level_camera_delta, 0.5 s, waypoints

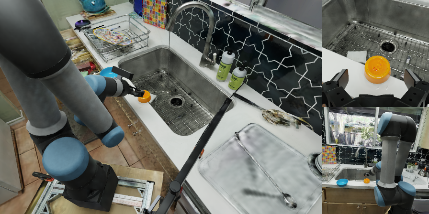R -125 619 624, 38 68 62, 85 0 -53, 85. Camera 734, 0 77 64, 100 0 0

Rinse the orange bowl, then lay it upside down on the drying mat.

R511531505509496495500
